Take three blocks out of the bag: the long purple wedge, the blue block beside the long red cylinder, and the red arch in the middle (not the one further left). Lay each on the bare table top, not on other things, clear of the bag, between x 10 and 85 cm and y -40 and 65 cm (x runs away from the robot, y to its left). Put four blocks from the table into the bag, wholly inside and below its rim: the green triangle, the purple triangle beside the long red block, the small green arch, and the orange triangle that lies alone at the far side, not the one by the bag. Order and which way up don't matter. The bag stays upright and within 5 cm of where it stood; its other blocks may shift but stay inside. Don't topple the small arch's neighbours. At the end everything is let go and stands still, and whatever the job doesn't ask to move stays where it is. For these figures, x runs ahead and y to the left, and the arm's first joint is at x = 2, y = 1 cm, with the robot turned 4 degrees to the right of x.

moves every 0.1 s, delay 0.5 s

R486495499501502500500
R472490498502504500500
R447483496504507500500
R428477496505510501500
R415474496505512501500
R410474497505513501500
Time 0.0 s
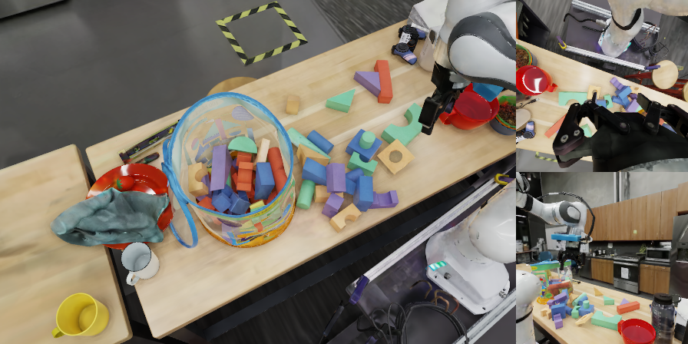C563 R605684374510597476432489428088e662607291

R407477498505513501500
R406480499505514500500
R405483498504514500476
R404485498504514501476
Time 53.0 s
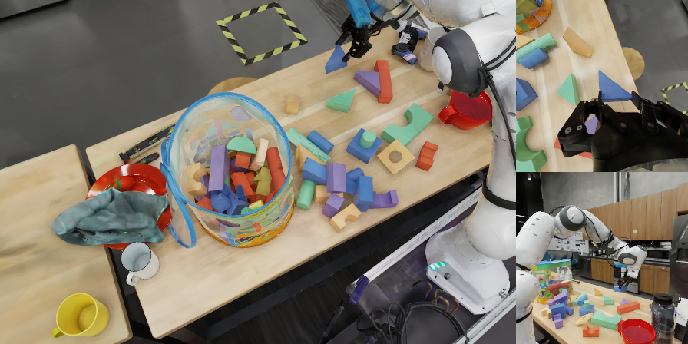C563 R568739475452587489479501598068e609625376

R487500508501498502500
R487499507
R487499507
R487499507
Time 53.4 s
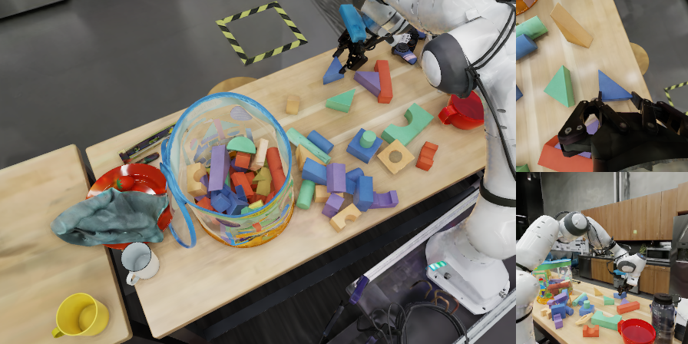C563 R568748474453588489479501598068e607629379

R489499507
R493500506
R497502504
R500502502
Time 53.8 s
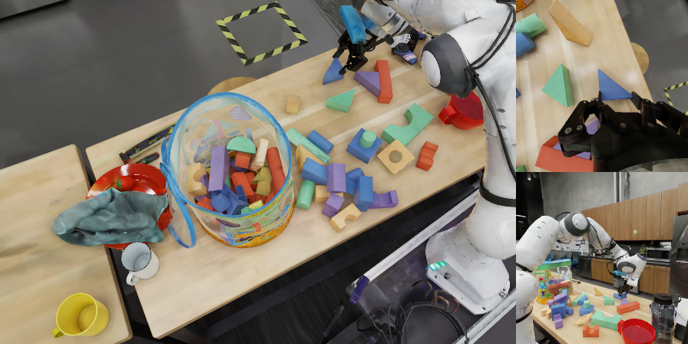C563 R568748474453587489479501598068e607630379

hold
hold
R500499498
R500498497
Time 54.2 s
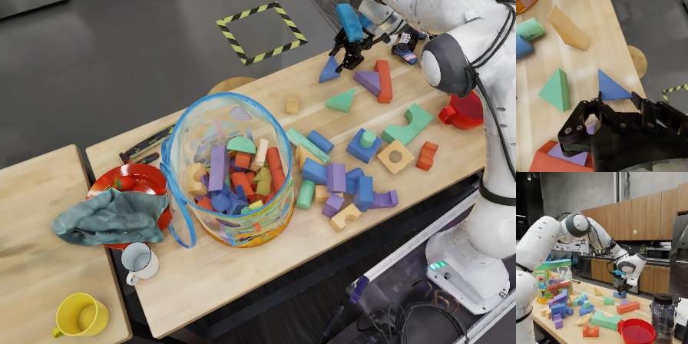C563 R565748476451587490478499598068e607631380

R500498497
R500499497
R500499497
R500499497
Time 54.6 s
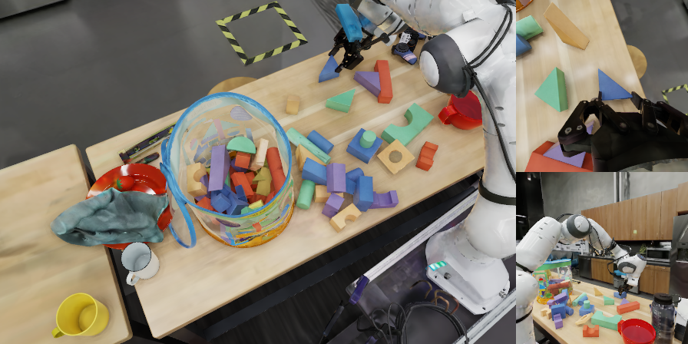C563 R565749477451587490478499597068e607632381

R500499497
R500499498
R501499498
R501499499
R501499499
R501499499
R501499499
R501499499499500500515
R500498499499500500515
R501498499500500500513
R501498500
hold
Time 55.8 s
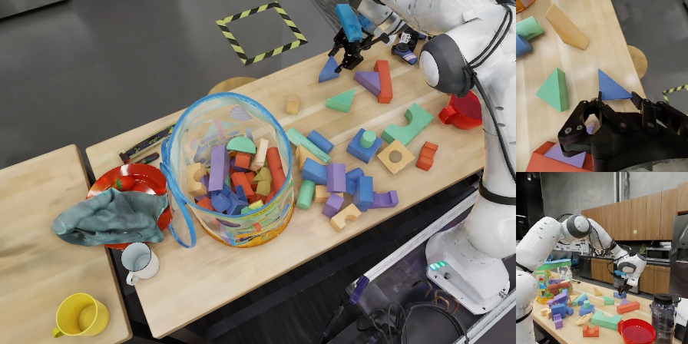C563 R565749476451587489477500597068e607632381

hold
hold
hold
hold
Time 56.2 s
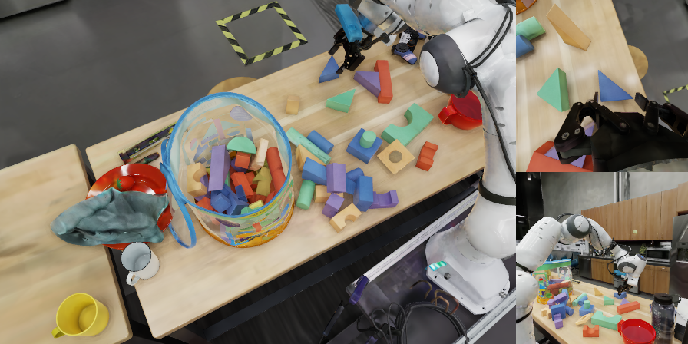C563 R565748476451587488477500597082e607631381

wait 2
R504486500
R508471501
R513449497501499496500
R515432493502497493500
R512425472504495487492
R505425452505493483492
R496442427506491479493
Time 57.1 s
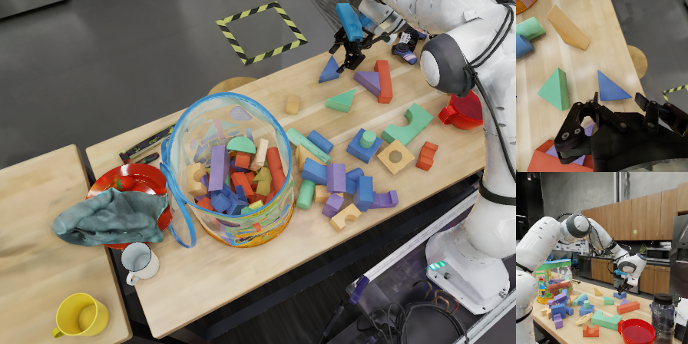C563 R566746477452587489477500597082e608629379

R490457410507490477500
R491485410508490479500
R494506415509491482500
R502532437508493486500
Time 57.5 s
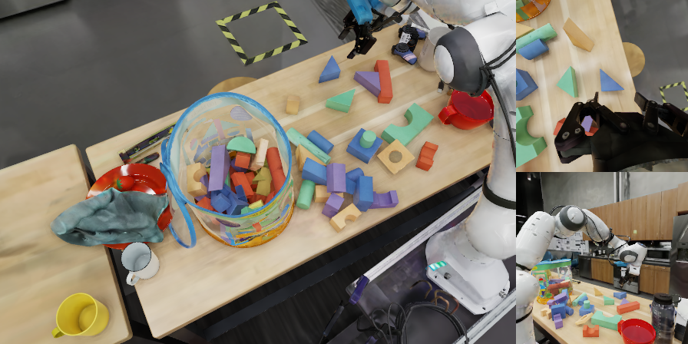C563 R572727475463592490473499596074e611620370

R508549457507494488500
R509560479506496492500
R506564494505497494500
R501555504504498497500
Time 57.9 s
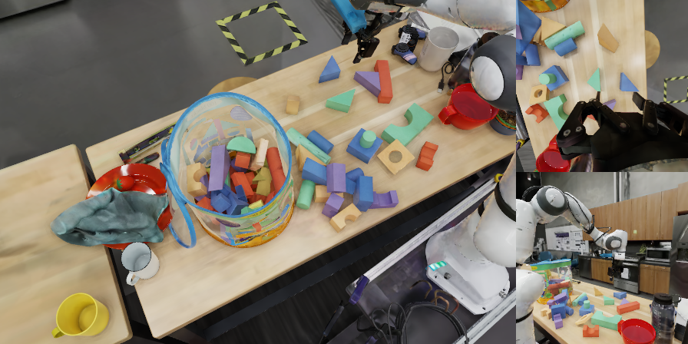C563 R570717450488599493463502593074e614607353

R497547509503498498500
R493530511503498500500
R492517512503498502500
R492507512503498503500
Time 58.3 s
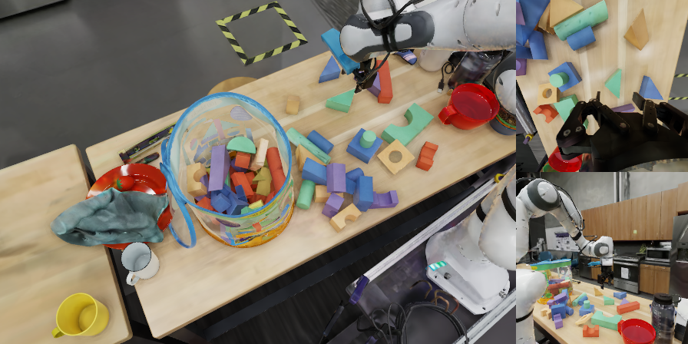C563 R573732438499600497459502591074e615604347

R492501511502498503500
R492500511502498503500
R492500510502498503500
R493501510502499502500
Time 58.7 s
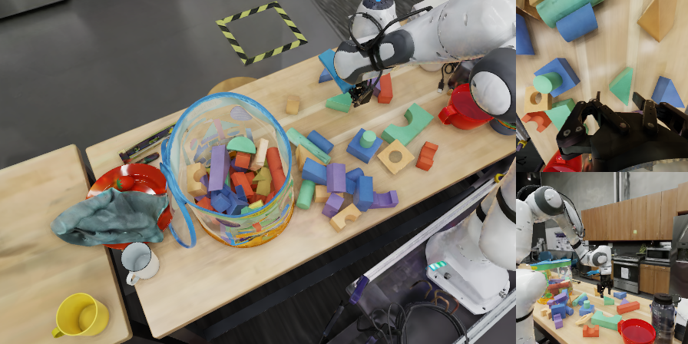C563 R575743437503600498458503591074e610607351

R495502508
R497503505
R499503503
R500502502
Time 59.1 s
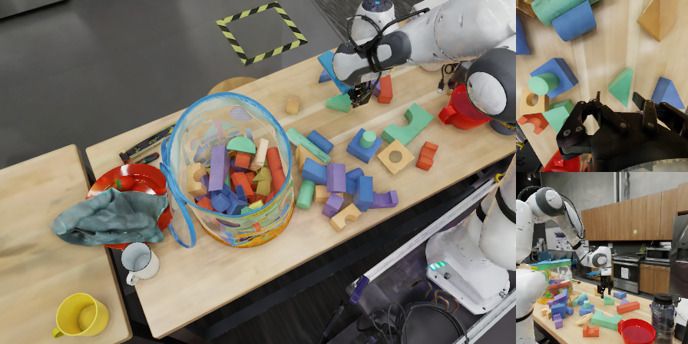C563 R574743438501600499458501591074e609608351

hold
hold
hold
hold
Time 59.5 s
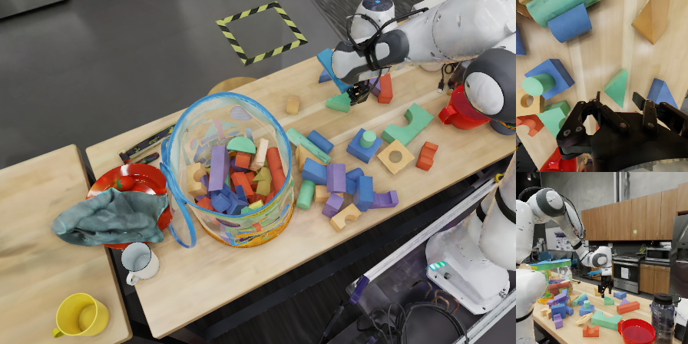C563 R572743440500600500457500590074e608608352

hold
hold
hold
hold
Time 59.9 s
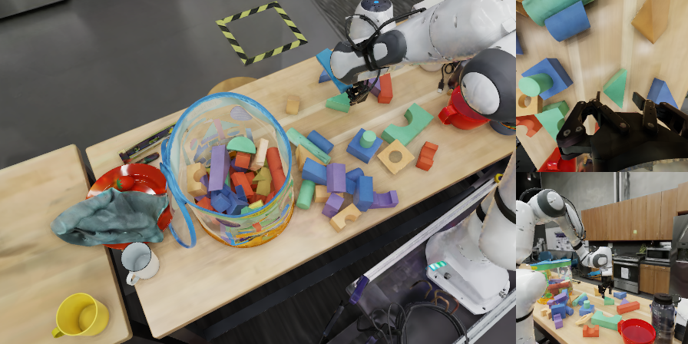C563 R572744440500600501457500590074e608609352

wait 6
R500502498
R500505498
R500508498
R501511498
R502514498
R502516499
R502514500
R502514500
R502515501
R502515501
R502516501
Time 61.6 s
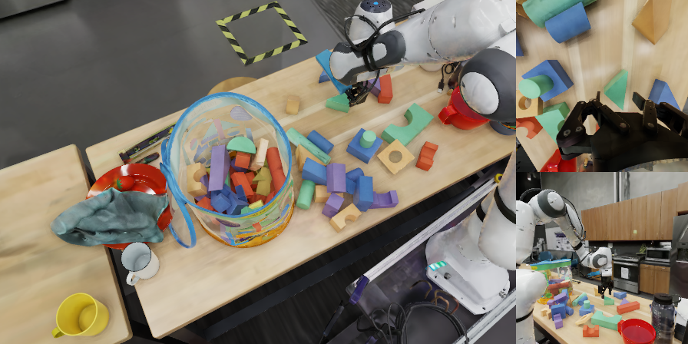C563 R572745439500600500458500591074e607609353

R502516501
R502516501
R502516501
R502514501
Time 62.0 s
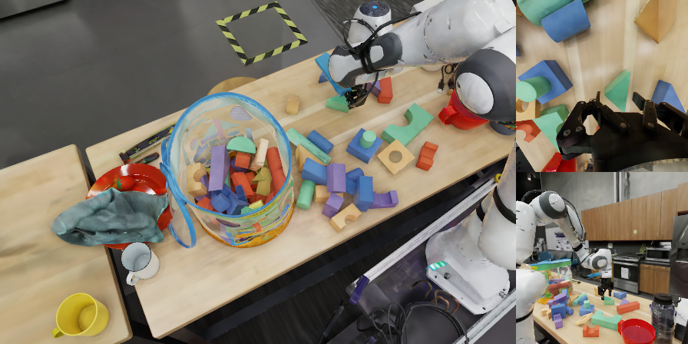C563 R572748439500600500458500591074e606610354

R502511501
R501509501
R501507501500500500460
R501506502500500500460
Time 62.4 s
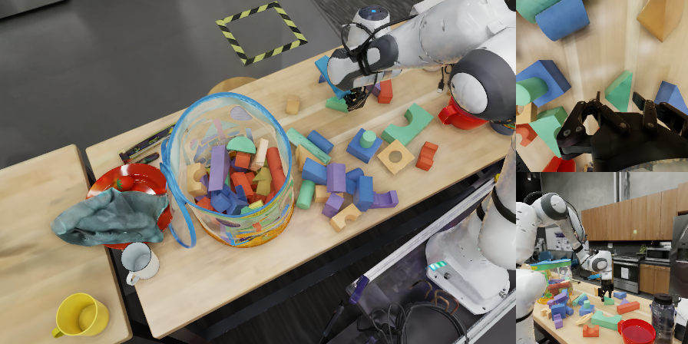C563 R572750439500600500458500591074e605611355

R501505502500500500460
R501505502501499500460
R501505502501499500460
R501504501501499500460
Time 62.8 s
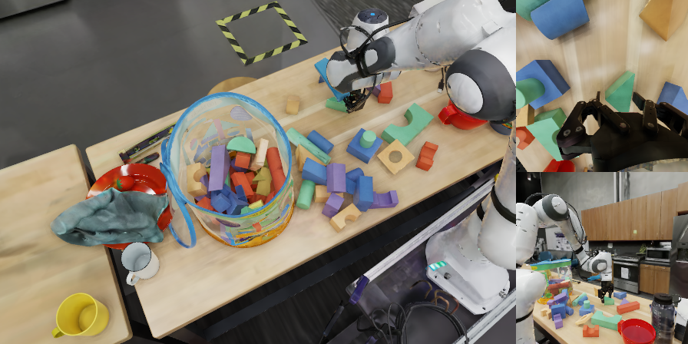C563 R572752439500600500458501591071e604612355

R501504501500500500460
R501503501500500500460
R501503501
R501503501
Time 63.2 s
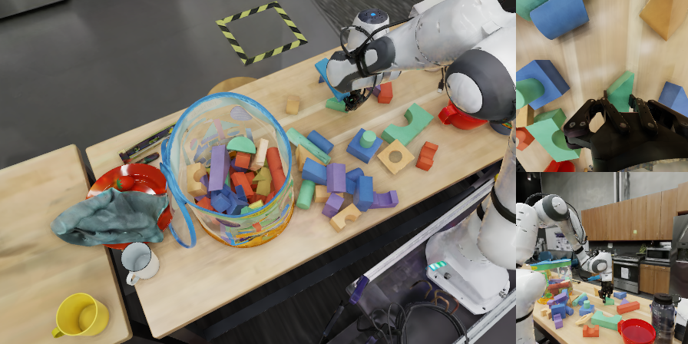C563 R572752439500600500458500591046e604612356

R501503501
R501503501
R501503501
R501503501
